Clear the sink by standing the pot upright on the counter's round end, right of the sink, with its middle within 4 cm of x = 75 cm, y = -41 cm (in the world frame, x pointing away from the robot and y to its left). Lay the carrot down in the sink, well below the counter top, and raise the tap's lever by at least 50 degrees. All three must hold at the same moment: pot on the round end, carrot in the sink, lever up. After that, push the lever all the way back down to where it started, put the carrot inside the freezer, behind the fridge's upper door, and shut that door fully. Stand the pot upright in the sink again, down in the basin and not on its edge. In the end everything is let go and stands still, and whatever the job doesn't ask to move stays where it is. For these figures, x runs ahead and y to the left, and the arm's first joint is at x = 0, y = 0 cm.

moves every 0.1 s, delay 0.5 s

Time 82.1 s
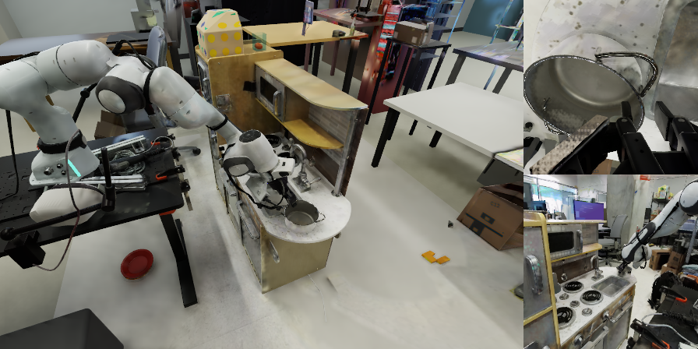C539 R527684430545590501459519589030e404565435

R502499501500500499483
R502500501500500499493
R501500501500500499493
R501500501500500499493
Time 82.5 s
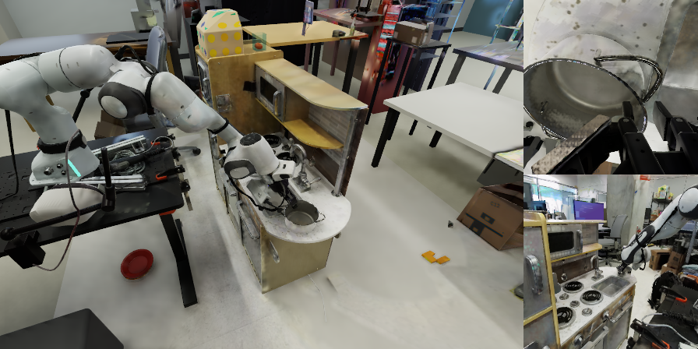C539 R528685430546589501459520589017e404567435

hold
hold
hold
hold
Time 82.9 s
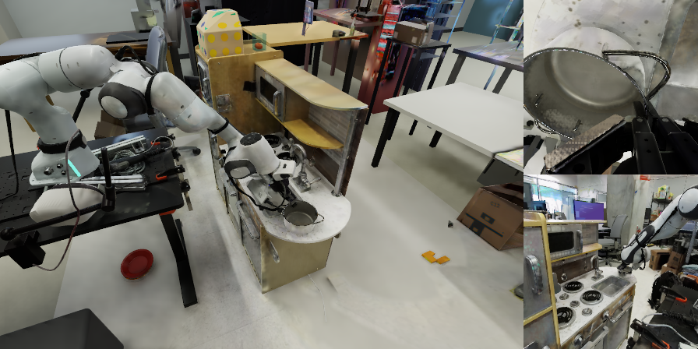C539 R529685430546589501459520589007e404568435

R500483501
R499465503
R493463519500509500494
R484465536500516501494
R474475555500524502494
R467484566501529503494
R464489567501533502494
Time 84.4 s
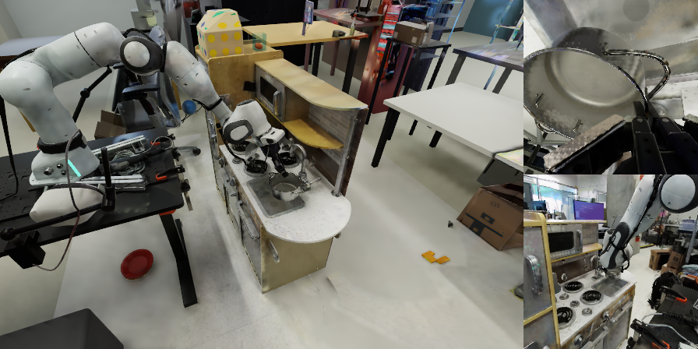C539 R521675471543588480505520598007e399557478

R502556479500506502494
R503546483501505502494
R504535486501505501494
R504520487501505501494
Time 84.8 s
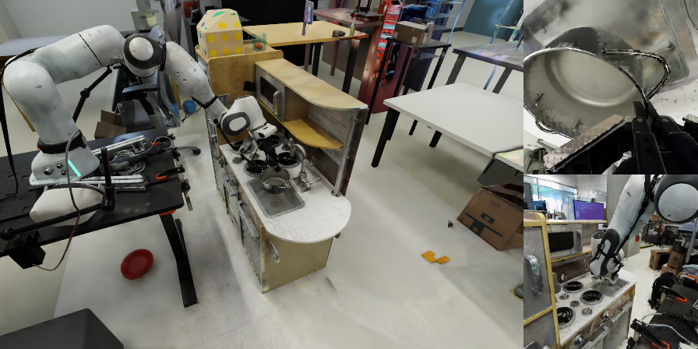C539 R515683478540588474518520596007e395563487

R504509487501505502494
R504502485500505502494
R503499484500505502494
R501499482500506502494
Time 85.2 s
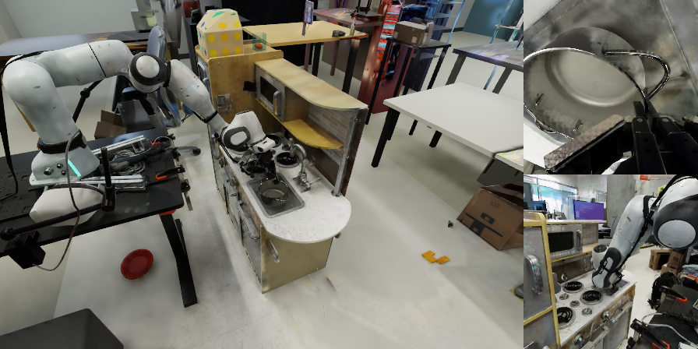C539 R515698476540588473518521596007e395575485

R500500482500506503494
R500500484500505502494
R500500489500503502494
R499500496
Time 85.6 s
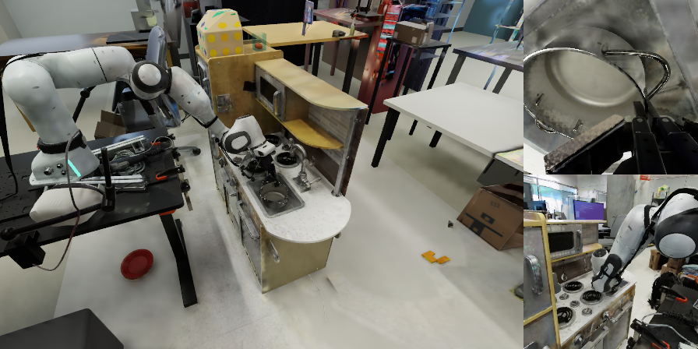C539 R516700477541588474518520596007e396579483

hold
R498500503
R498500503
R498501503
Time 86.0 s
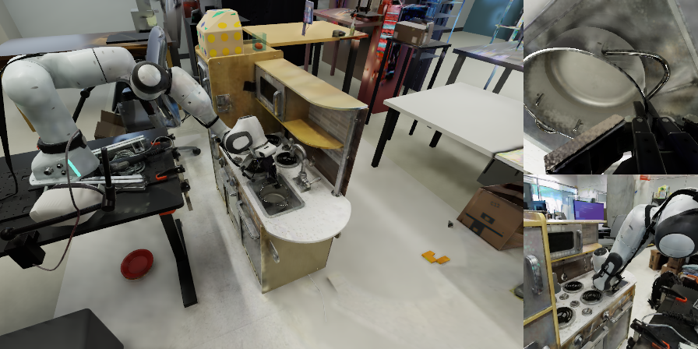C539 R516700472538588472522521595007e396579482

R498501502
R498501502
R499500501
hold
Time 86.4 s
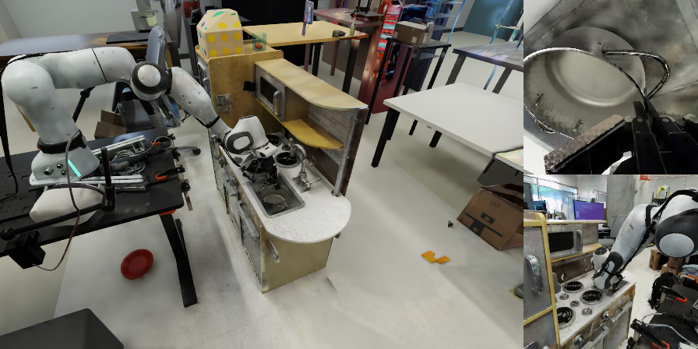C539 R516700472537588472523521595007e396579481

hold
R499500499500500500522
R499500499500500500522
R499500499500500500521
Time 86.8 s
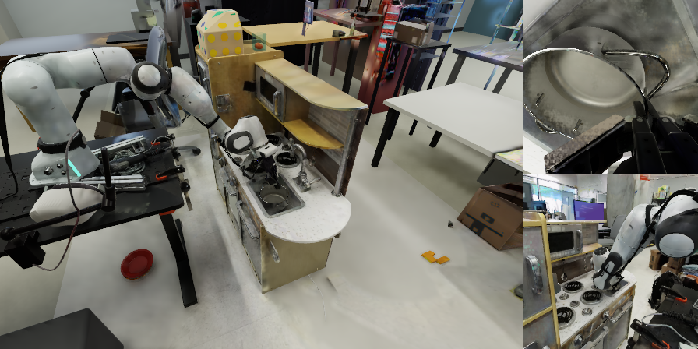C539 R516700473537588472522521595007e396579481

R499500499500500500511
hold
hold
hold
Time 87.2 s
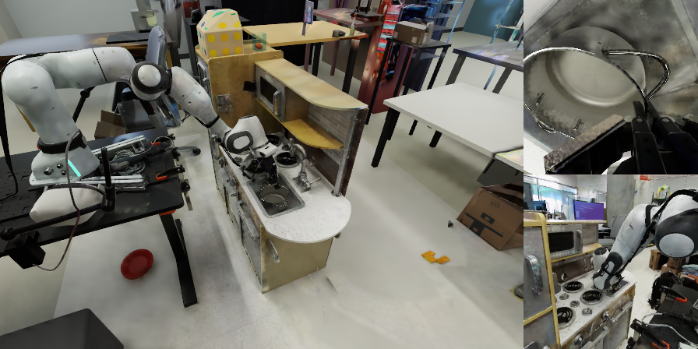C539 R516700473537588472522521595017e396579481

hold
hold
hold
hold
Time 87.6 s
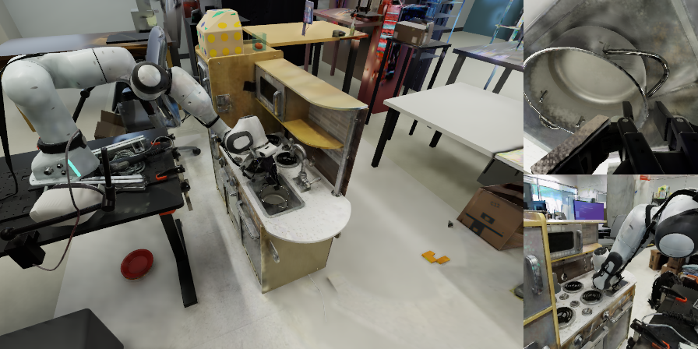C539 R516700472537589471522521595028e396579482

hold
R501481501
R501462500
R493445500
R483434500
R466430500
R451430499
R444436497499498502500
R443442494499498502500
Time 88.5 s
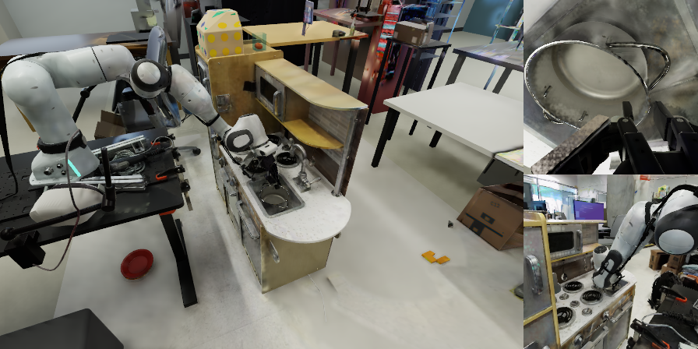C539 R517694472538588472524520595028e396573483

R452454492498498502500
R461463491498498502500
R475475491
R486484491
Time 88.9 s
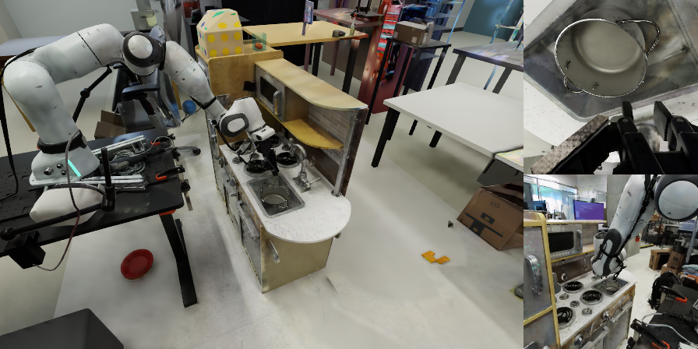C539 R511676474539588472524519595028e393554489

R494490491
R499493492498497499500
R502495494
R502496498
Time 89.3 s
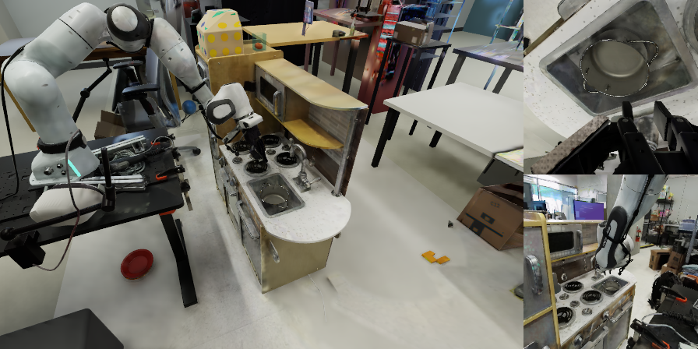C539 R499665475537589472524520595028e386539493

R502497501
R502498502
R501499502
hold
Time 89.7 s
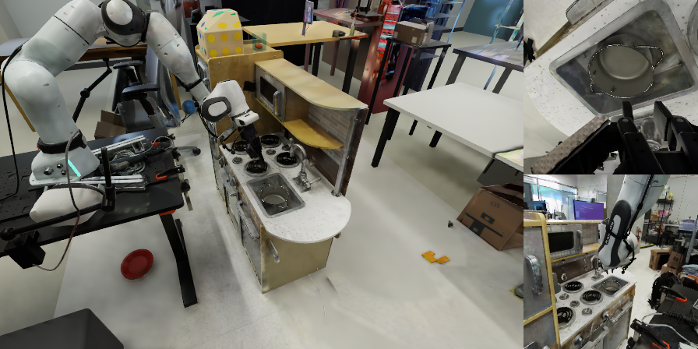C539 R497663472537589472523521595028e385535493

hold
hold
hold
hold
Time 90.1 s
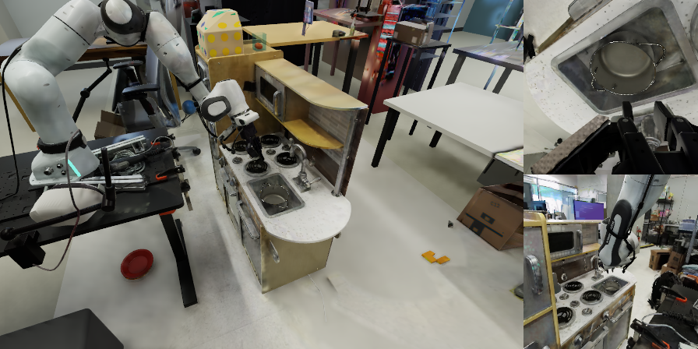C539 R497662473538588472522521595028e385535493

hold
hold
hold
hold
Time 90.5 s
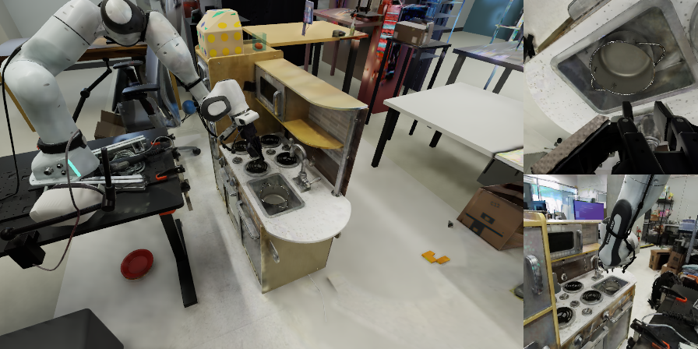C539 R497662473538588472522521595028e385535493

hold
hold
hold
hold
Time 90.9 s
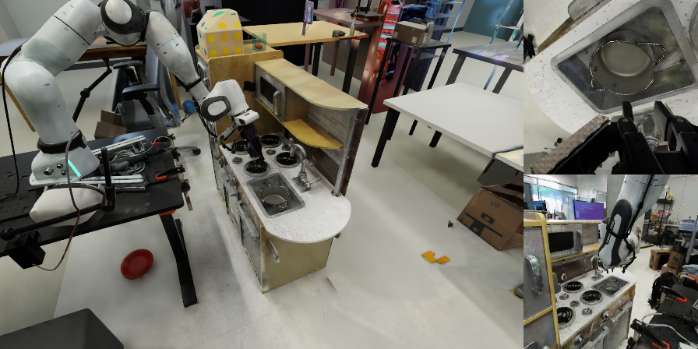C539 R497662473538588472522521595028e385535493

hold
hold
hold
hold
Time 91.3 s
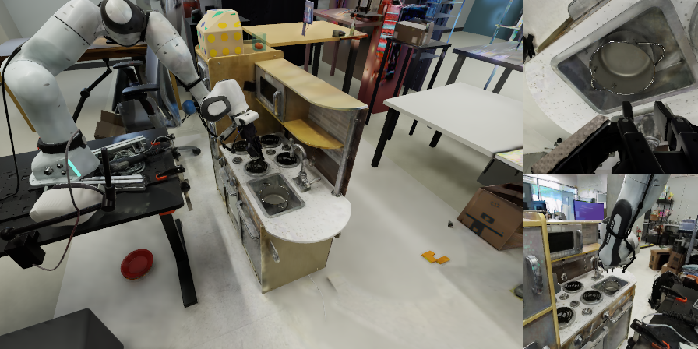C539 R497662473538588472522521595028e385535493

done
